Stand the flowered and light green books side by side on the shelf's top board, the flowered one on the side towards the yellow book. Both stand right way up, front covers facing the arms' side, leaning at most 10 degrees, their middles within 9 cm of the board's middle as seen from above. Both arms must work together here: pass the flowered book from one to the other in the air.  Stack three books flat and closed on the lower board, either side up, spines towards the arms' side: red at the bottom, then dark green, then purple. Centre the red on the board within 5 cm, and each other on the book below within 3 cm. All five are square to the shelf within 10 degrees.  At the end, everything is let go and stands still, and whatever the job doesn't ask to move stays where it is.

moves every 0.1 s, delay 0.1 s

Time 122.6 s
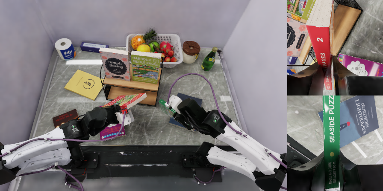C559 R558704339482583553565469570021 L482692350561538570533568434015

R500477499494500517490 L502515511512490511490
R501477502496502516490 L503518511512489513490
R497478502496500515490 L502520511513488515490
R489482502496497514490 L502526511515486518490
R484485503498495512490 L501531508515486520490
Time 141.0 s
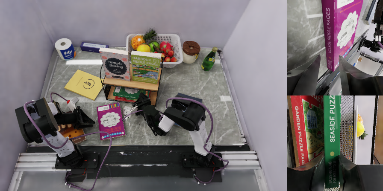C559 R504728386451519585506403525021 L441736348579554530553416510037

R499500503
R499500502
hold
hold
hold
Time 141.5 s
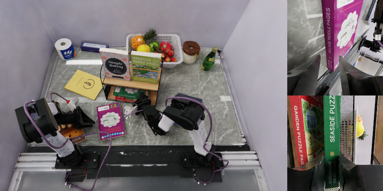C559 R504728387451518585506403524021 L441736348579554530553416510037

hold
R499501500494500500521
R499503500489500501521
R500505500481500503520
R501504498476500504500
R501503494475500505500
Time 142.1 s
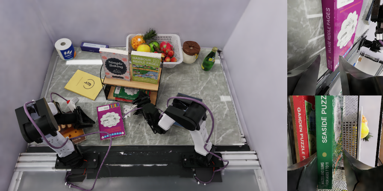C559 R504729387450525583507405532041 L441736348579554530553416510037

R500506490476500504500
R500513481479500501500
R501516475482499499500
R501514471487500498500
R500510470491500499500
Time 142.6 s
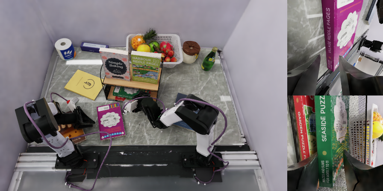C559 R503729386449537578512414549042 L441736348579554530553416510037

R499501464494500499500
R503495462495501498500
R505499463489499497500
R505506466484497497500
R506522467476494495500
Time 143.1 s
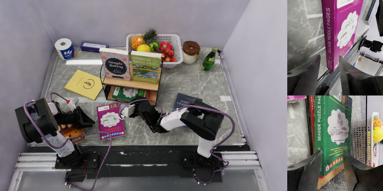C559 R498724377444538574514416553042 L441736348579554530553416510037

R503535464470490492500
R499535463467488492500
R496527463466487494500
R497520464465487496500
R499518464464487496500
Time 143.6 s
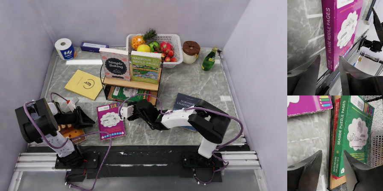C559 R494728369437555555506433574042 L441736348579554530553416510037

R499517462464487496500
R499516460463486495500
R500515458463486495500
R501517457462486494500
R503522458462486492500
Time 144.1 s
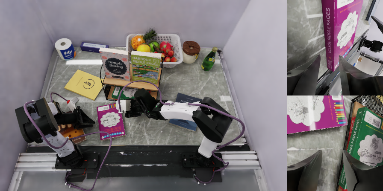C559 R488725365427563526496457590042 L441736348579554530553416510037

R505525459462486491500
R505524465466488491500
R505520469469490493500
R508517472475493493500
R510520472480495492500
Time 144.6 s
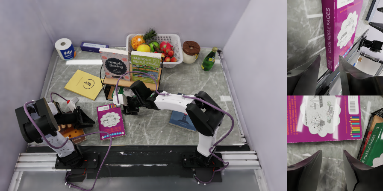C559 R483726362425566499483482597042 L441736348579554530553416510037

R512522473484497492500
R511524476486498492500
R509525477487498492500
R508525478488499492500
R507523479489499493500
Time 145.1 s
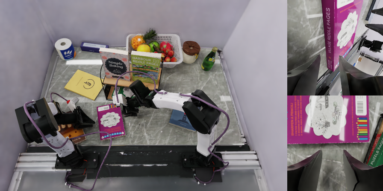C559 R482729360425566493481489598042 L441736348579554530553416510037

R507518481490499494500
R508515482490499494500
R509515481490499494500
R509514481490499494500
R509514481491498494500
R509514480491498494500
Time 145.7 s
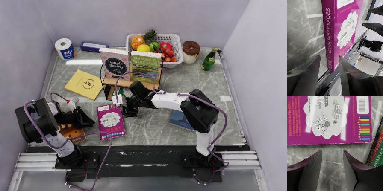C559 R482731360426566492482491598042 L441736348579554530553416510037

R509513481491498494500
R509512483492499494500
R508510486494499495500
R507507490496499496500
R505505494498500497500
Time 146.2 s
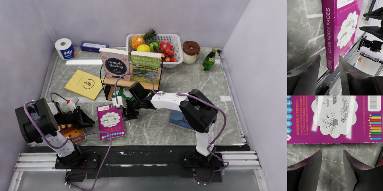C559 R483733356428568487480498598042 L441736348579554530553416510037

R504504498
R502503499
R502502500
R501502501
hold
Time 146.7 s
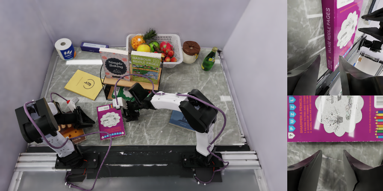C559 R484734355429569485480501598042 L441736348579554530553416510037

hold
R500499502
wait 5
R499507500501500500518 L503506501498503501463
R498514499501500501518 L506512501496505502463
R497518498501500501513 L508516502495507503476
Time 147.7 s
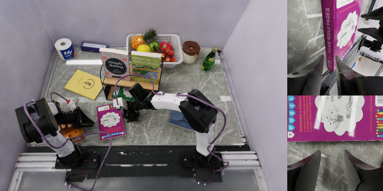C559 R485735355430570486480500598053 L441736348579554529553416510012

R494518499 L508520503494506504500
R493511501 L509516504496504503500
R493503503 L510512506499501501500
R495499503 L507508505
R497499503 L507507504500499498500
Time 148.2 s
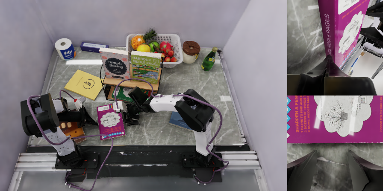C559 R484740354430570486480500598059 L446740349580556520556417509000

R497499502 L508506501500499495500
R498500501 L511505499500499492500
R498500501 L510504498500499492500
L511502498500499493500
L512501499500499495500
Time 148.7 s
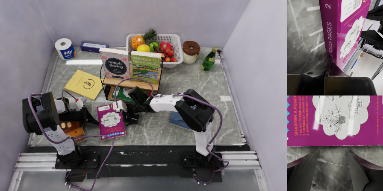C559 R483740354429569486480499598059 L447741351581555521554416509000

L512500499500500495500
L509500499500499495500
L506499499501499496500
L505499498501499496500
L505499498500499496500
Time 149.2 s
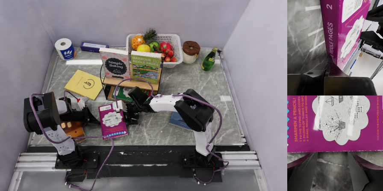C559 R483740354429569486480499598059 L449742351582554521553416509000

L505499498500500496500
L504499498500500496500
L504499498500500497500
L504499498500500497500
L503499497
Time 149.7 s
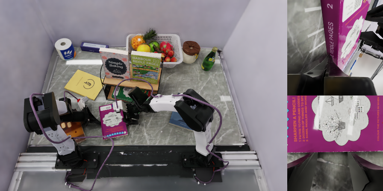C559 R484741354430570486481500598059 L449742351582553522552415508000

R498498500 L502499497
R498498500 L502499498
R498498500 L502499498
R498498500 L502499498
R498498500 L501499498
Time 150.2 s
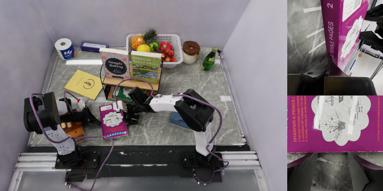C559 R484741354430570486481500598059 L450742351583552523551414508000

R498498500 L501499498
R498498500 L501499498
R498498500 L501499498
R498498500 L501499498
R498498500 L501499498
R498498500 L501499498
R498498500 L503499498499500499540
R498498500 L505499499499500499540
R497497501 L505495500500500497540
R487493498502497504500 L501502498501502503517
R485493497502497504500 L501500498502503501512
R485493496501497504500 L500499498503503499507
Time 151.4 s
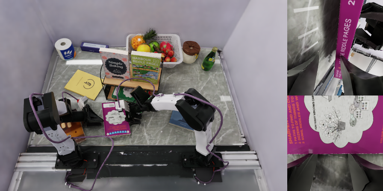C559 R488742355432572487483502598059 L451738351586544524543410511044

R484493496501497504500 L500496498504503495500
R484493496501497504500 L501493498505503491500
R484493496501497504500 L504489499505502487500
R485493496501498504500 L506487502508502485500
R486493497501498504500 L509483505509501484500
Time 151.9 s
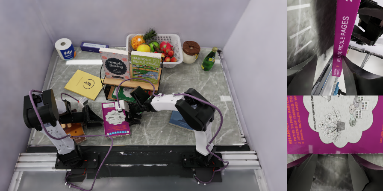C559 R487742355432572487482502598059 L452736350591534523532406510049

R486493497501498504500 L510481506509501485500
R486493497501498504500 L512480507509501490500
R487493497501498504500 L513480507510502494500
R494495499 L507480507508501498500
R502496505 L499476512509499501500
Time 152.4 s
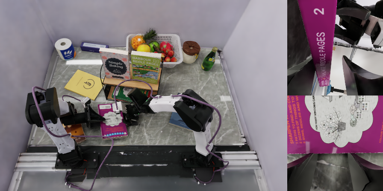C559 R483741353429569485479500598059 L458730349596515522513401508050

R504497508 L494474514508498503500
R505499507 L493474511507498504500
R506501505 L493481510505499504500
R508503503500502497500 L494488509505499504500
R509505502499502497500 L494495509504499504500
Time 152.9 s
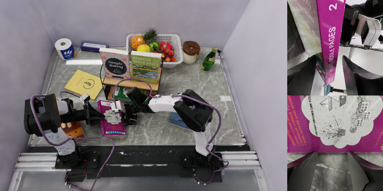C559 R481739353428567485478499598059 L458722349597513523512401506050

R509505502499502497500 L495499508506499505500
R508505500500501497500 L494500509507499505500
R507505498499501497500 L494500509507499506500
R506505497500500497500 L494500509507499505500
R505504497 L495501508507499505500
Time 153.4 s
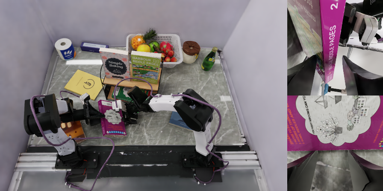C559 R482739354428568485479499598059 L458721350597512523511401506050

R504503498 L496503506505499504500
R503503498 L498504503503500504500
R502502498 L498505501501500503500
R501501498 L499504500
L499504500
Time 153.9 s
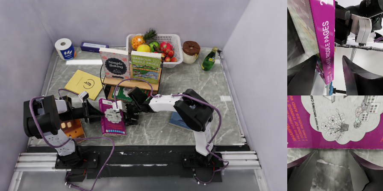C559 R483741354430569485480500598059 L457720352596514524514401501050

R499498500 L500503500
R499498501
R499498501
R499498500
R499498500
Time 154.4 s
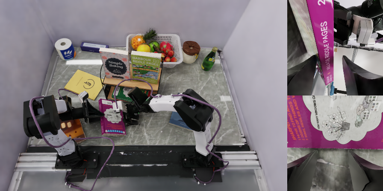C559 R483741354430570486480500598059 L457721352596515524515401501050

R499498500
R499498501
R499498500 L503502500499500501500
R499498500 L505505500499500503500
R499498500 L508508500498500505500
R499498501 L509509500497500506500
L509509500497500506500
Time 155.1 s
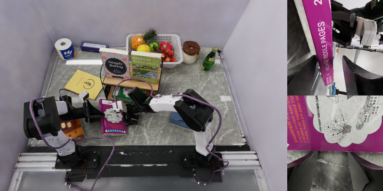C559 R483741354430570486480500598059 L458723352595518525518402501050

L506506501497500504500
L506507501497499505500
L506507500497499505500
L507508499498500507500
L507508499498500507500
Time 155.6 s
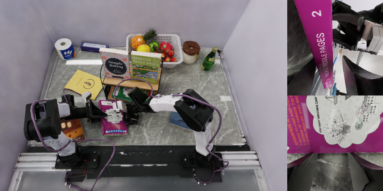C559 R483741354430570486480500598059 L460725353594525524525403503050

L506506499498500505500
R499498500 L504503498498499503500
R499498500 L503501498
R499498499 L503500497
R499499499 L503499497
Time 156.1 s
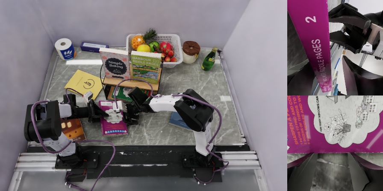C559 R484741354430570486480500598059 L460727353592531524530405505050

R499499499 L503499497
L502498497
L502498497
L502498497
L502499497
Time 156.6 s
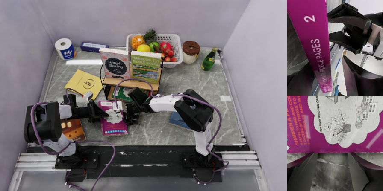C559 R484741354430570486480500598059 L461727353592531525531405504050

L501499498
L501499498
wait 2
R499499500
R499499501 L500499499499501499460
L500499499500501499460
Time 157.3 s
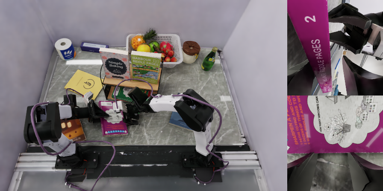C559 R484741354430570486480500598059 L461727353592531525531405505045

R504496502 L500499500500501499461
R509493504 L501497501501501498470
R513491505 L499489501501501498470
R513492504 L497482501501500498472
R513497502 L496477501501500498476
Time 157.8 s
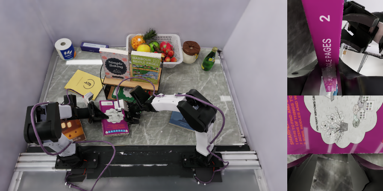C559 R485737355428568486480498598059 L461727352592532523532405507025

R513505499498500496500 L496479502503500499477
R513509498497500495500 L496480503504500499477
R513512498497501494500 L495483503503500499477
R513512498497501494500 L494484503504500499490
R513512497497502493500 L494483504505500499490
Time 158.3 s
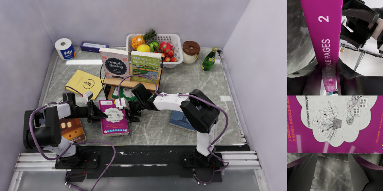C559 R485734356426566486478496598059 L461722351592533521531405509024

R513512498497502493500 L494483504505499499490
R512512498497502494500 L495483504505499499490
R509510499498502495500 L495484504505499499490
R506507500499502496500 L495486505505499499490
R503505501 L496489505505499499490
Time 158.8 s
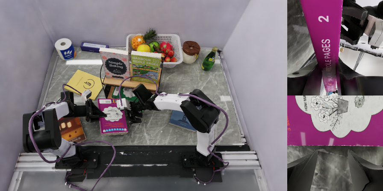C559 R488736355428568484479500598059 L460719351592533522532405508024

R501503502 L496491505505499499490
R499502501 L496492506505499499490
R498501501 L496492506505499499490
R498501501 L496492506505499499490
R498501500 L497493506505500499490
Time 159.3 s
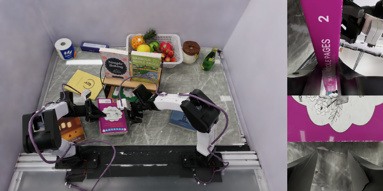C559 R489737355430570486480500598059 L459718351592532522531405508024

R498500500 L499495504504500499490
R498500500 L500497502
R498500500
R498501500
R498500500
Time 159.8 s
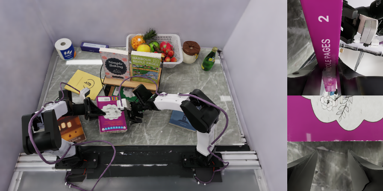C559 R489737355430570486480500598059 L459716352592530523530405504024

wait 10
R503486496501501501500 L499502500498499501490
R507472492501503501500 L499503502496498501490
R508471491501503501500 L499503502496498501490
R511460488502504501500 L501501505496495505490
R514458484502504501500 L502499508495492509490
R515468481501503499500 L502499508496492511490
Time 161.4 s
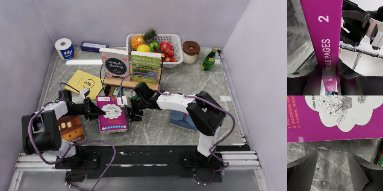C559 R489728355427567490483497599059 L459716353592531525529405508024

R519467478501503499500 L504498511498489513490
R521468477501504499500 L505501512499486514490
R524466475501505500500 L506502513500483516490
R526463474501505501500 L506499516503481515490
R527463474501505502500 L505498520504478513490
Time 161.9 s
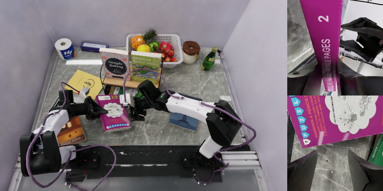C559 R492713350424564496488492599059 L463712352585540534539408511024

R529466474501505501500 L504499522505476512490
R531471472500506501500 L504498523506474509490
R533475471500506501500 L504495524507473507490
R535477471500506501500 L503493526508471505490
R537480472500507501500 L503490527508470502490
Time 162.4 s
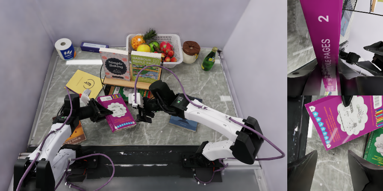C559 R500696342418558503494486599059 L468712351575546548544412517024

R538483472499508501500 L502488529508468500490
R539487472499508501500 L501485531508467498490
R542491473498509502500 L501482533509467497490
R543494475498510503500 L500479535509466495490
R543498476498510503500 L499477535510466494490
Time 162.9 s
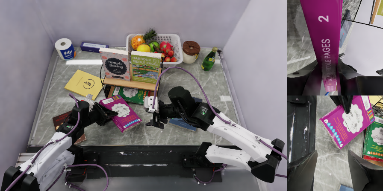C559 R512684332414550512503483598059 L474713350563549560541413528024

R537512490497513500500 L500473537512464492490
R531528504495515497500 L501470538514461490490
R516543520493513492500 L501468538516462488490
R504550530492511488500 L498467538518462487490
R495546533493507488500 L495465537519463487490
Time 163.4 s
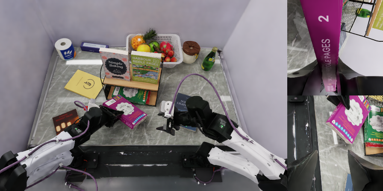C559 R523686330415548521516485598059 L481714351549548572532413536024

R493545532493505488500 L494462535520465487490
R495543530494503489500 L496462530521468486490
R498541529495502490500 L497463525521470486490
R499529520498500493500 L494465523519473487490
R502525519497501494500 L493470518518475488490
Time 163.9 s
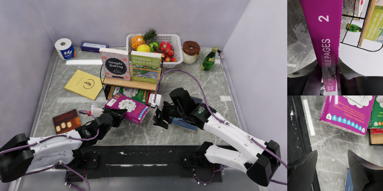C559 R521703342427565520523496597059 L485714354536540584522409534024

R505520517497502495500 L492474515518476489490
R507519519497503495500 L493478512517476490490
R504517517497502496500 L492479510516478491490
R501512513499500497500 L489474512515479490490
R498508511 L485472514515480490490
